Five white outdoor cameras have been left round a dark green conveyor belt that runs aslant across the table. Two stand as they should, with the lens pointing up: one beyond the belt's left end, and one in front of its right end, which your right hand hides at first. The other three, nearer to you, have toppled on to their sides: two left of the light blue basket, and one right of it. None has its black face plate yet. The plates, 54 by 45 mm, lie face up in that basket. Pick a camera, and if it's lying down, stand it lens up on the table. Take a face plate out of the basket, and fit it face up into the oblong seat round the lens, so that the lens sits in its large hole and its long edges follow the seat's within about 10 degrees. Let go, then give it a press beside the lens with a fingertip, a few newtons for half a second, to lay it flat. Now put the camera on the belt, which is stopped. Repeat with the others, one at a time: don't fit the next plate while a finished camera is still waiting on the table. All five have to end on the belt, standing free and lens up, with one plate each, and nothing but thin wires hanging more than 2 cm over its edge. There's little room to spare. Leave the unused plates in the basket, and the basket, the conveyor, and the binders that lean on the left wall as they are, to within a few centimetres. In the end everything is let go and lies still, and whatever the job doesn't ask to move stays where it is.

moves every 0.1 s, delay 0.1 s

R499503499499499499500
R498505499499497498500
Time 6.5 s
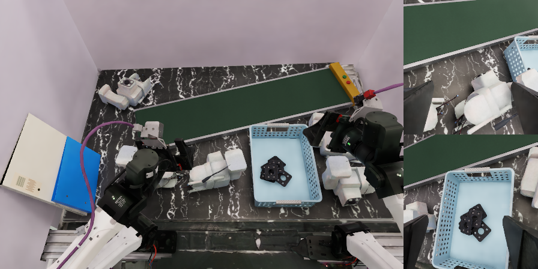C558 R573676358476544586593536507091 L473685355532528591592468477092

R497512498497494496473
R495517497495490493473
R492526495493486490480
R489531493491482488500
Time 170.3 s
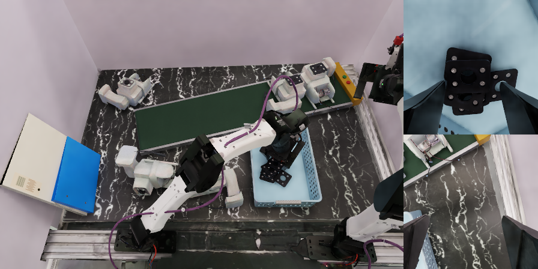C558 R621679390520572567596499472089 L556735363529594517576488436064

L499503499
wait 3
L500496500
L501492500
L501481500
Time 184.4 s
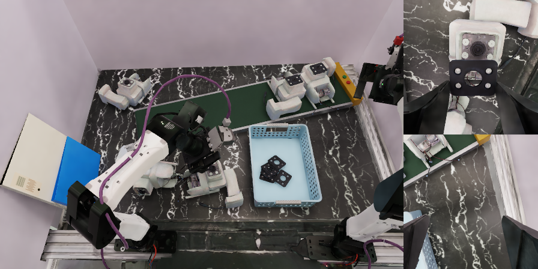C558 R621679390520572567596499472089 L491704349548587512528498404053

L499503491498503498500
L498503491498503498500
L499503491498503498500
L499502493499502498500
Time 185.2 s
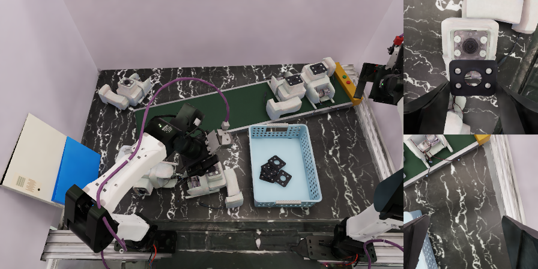C558 R621679390520572567596499472089 L490705346550586509525496403053

hold
L504503502
L508504503500501500500
L514507505
L518509507500501499500
L520511507
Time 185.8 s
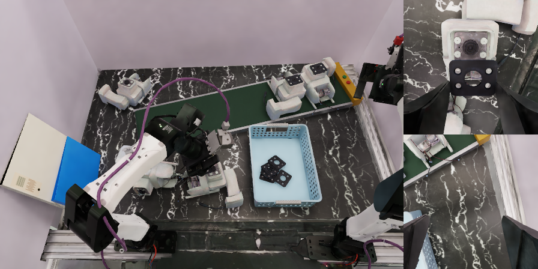C558 R621679390520572567596499472089 L491705347550586509524496403053

L518510507500501499500
L515510506
L513510505
L511511504
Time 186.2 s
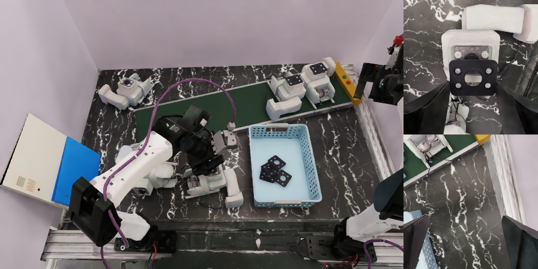C558 R621679390520572567596499472089 L495707348551586508521497402053

L510510503
L509510503
L507509503
L506508502
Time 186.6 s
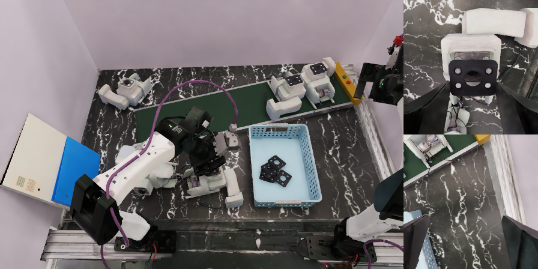C558 R621679390520572567596499472089 L496710348551586508521497402053

L506506502
L506505502
L506504502
L505504502
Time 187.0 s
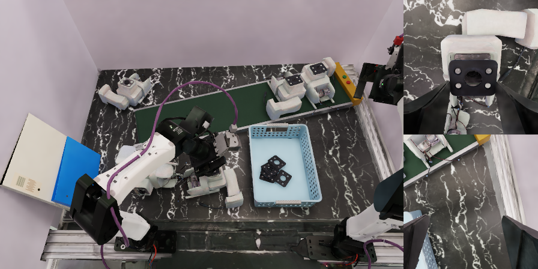C558 R621679390520572567596499472089 L496711348551585508521497402053

L504504502
L502502502
hold
hold
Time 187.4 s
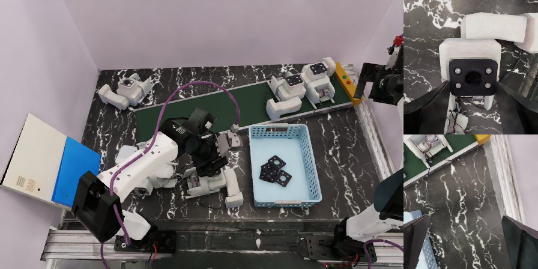C558 R621679390520572567596499472089 L498712348551586508522495403053

hold
hold
hold
hold
hold
